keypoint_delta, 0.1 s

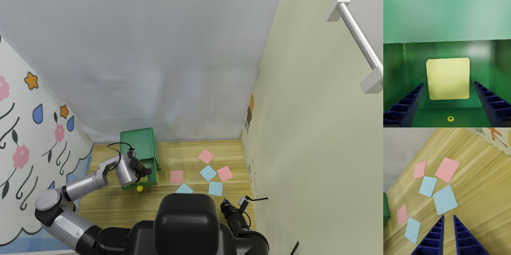R 161 1165 192, -7 67 74, 76 52 -40, 17. L -300 1088 310, -4 97 24, 98 0 18, 89. Camera 1266, -2 88 48, 100 2 0

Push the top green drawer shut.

R500500500468478517532522483 L500462504500502493500502494
